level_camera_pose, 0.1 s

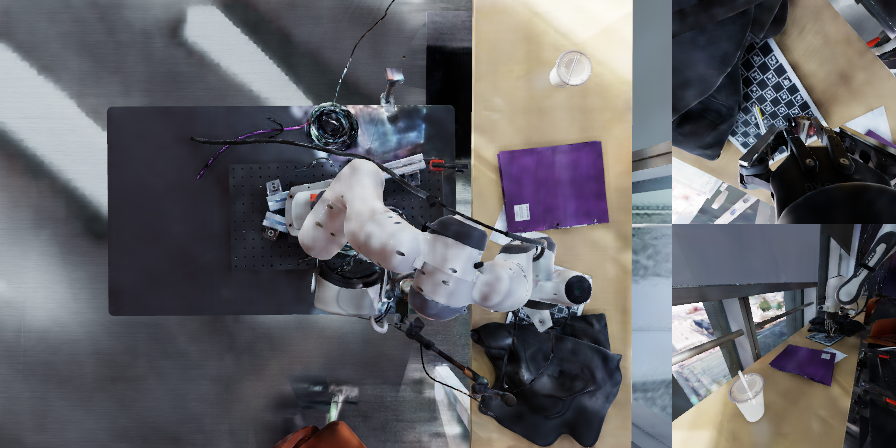R 562 1959 -136, 0 100 -2, -60 2 80, 37. Camera 2005, 0 100 1, 100 0 0
R640990216500600498440502580037

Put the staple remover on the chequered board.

R644992216500600500438500579000
